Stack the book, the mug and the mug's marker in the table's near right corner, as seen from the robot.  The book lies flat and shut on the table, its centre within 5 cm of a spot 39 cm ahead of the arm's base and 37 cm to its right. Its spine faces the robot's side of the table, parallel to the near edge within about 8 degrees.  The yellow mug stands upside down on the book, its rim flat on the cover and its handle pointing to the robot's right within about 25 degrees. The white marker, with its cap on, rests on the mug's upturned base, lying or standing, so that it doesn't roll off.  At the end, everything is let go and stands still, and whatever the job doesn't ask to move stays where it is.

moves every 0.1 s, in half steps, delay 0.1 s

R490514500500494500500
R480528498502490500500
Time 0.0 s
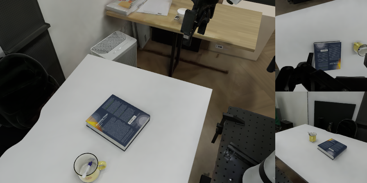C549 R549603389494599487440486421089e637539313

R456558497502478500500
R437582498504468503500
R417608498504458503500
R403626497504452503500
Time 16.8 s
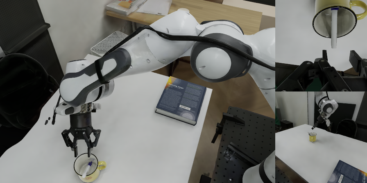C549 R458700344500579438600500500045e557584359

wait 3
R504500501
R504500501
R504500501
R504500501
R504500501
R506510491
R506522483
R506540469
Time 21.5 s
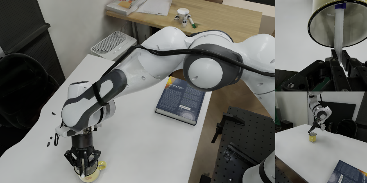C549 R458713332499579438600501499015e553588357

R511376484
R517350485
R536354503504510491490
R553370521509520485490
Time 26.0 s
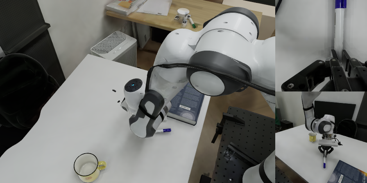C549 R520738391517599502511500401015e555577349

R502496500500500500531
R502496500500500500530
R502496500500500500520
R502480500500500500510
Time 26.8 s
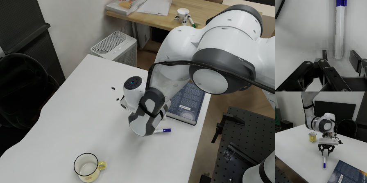C549 R518733392515599502511501401046e557574348

R498358471499498506500
R470384435494496517500
R446416403492494529500
R423454376490490541500
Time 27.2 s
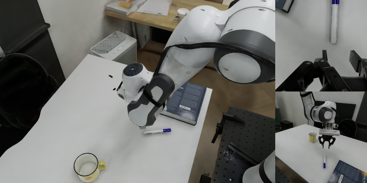C549 R513716389509600502512501401046e565562344

R407478365488490549500
R404492369488490551500
R404494377490490551500
R411496394491490547500
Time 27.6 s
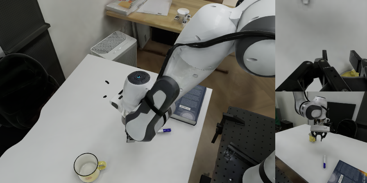C549 R497711368484599497517499402046e570558344

R417502408491492543500
R429508425493494537500
R437514436492496531500
R454516454493498523500
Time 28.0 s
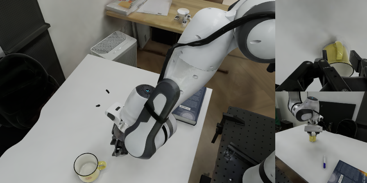C549 R484708353463592492523500403046e571562352

R464516466494498517500
R477514483498498510500
R483512493499498506500
R488510500
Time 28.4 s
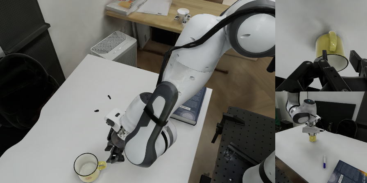C549 R480709348456589490523500403046e570567358

R490508500
R494508501
R494510501
R496510501
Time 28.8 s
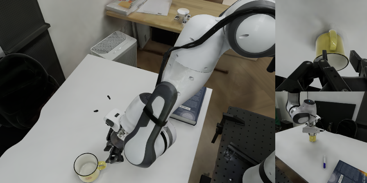C549 R479709348455589490523500403046e570567359

R496508499
R498504500
hold
hold
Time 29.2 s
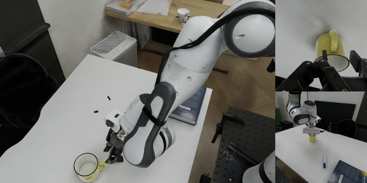C549 R479710348455588489524500403046e569569360

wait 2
R498516500
R496534501500498500500
R490558500500496500500
R484580501
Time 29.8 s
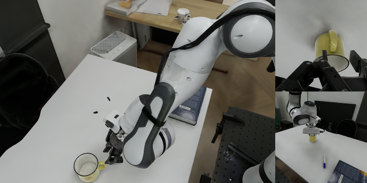C549 R478712347454588488524500403046e568571361

R479594502
R476600499
R474592497
R472584496
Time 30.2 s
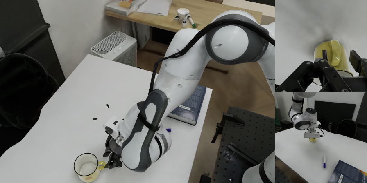C549 R477723347455588487525499403046e564580365

R476568499
R479554502
R485536503
R491522504
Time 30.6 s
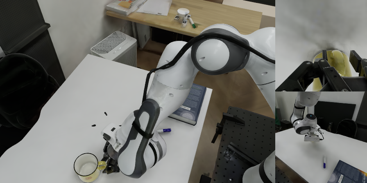C549 R474732346454588487525499403046e559589366

R495512505
R499508504
R501506504
R502506502
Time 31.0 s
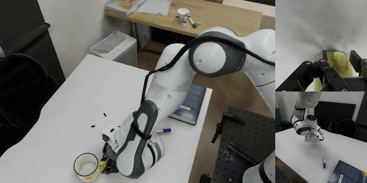C549 R473733347454588487525499403046e558591366

hold
hold
hold
hold
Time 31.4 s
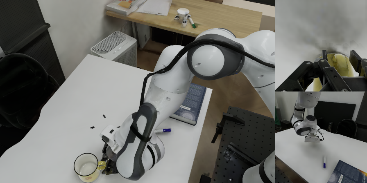C549 R473734347455588488526501404046e557591365

hold
hold
hold
R500498498500500500460
R500498498500500500460
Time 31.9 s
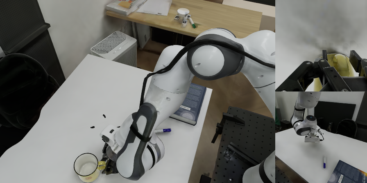C549 R473734347455588488526500403044e557591365

R500498498500500500460
R500498498500500500469
R500498498500498500479
R500498498500498500483
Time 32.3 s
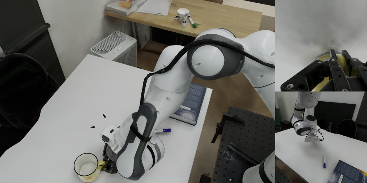C549 R473734347455588488525500403017e557591365

R500498498500498500483
R500498498500498500483
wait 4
R503490505502504492490
R503484507503510486490
R505472513505520476490
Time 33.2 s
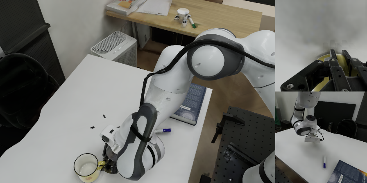C549 R473734347455589488526500403017e556590362

R506462520505528466490
R506456522505534464490
R505452524505538464490
R505452525503544466490
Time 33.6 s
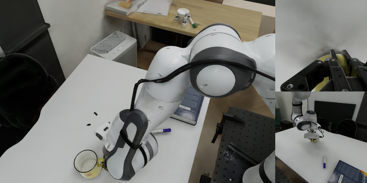C549 R474731349469595495515500401017e552580345

R505456527501548465490
R506460532497554463490
R507464536496560460490
R506468540492564460490
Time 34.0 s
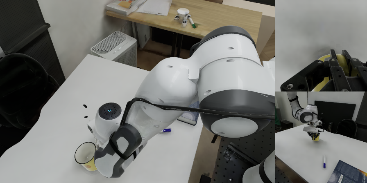C549 R476724353488599501491500400017e551573324

R505472544490564459490
R505478548486564460490
R502486549484564460490
R500494549481564462490
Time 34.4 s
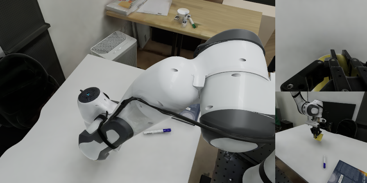C549 R479716358509599494458499409017e550573320

R497500546479564463490
R495504544474564468490
R494504542471566472490
R491504537466568475490
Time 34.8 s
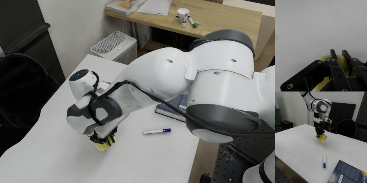C549 R482713365523595480431502428017e548578327

R487504534464568478490
R484504529461568482490
R482506527460568486490
R481506525457568491490
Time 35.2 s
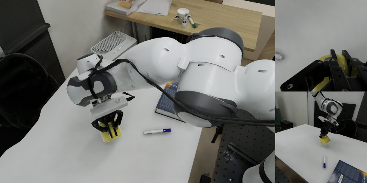C549 R484710373523588458410503456017e547585338

R481506523456570495490
R481504523453570499490
R483502523453570501490
R483500525454570505490
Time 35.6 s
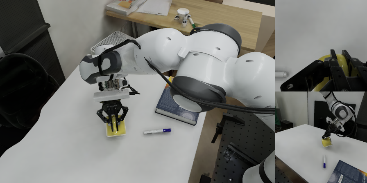C549 R485710379508578437401502490017e549589350

R483498525455572509490
R483498525455572511490
R487496524456574516490
R489496524464572515490
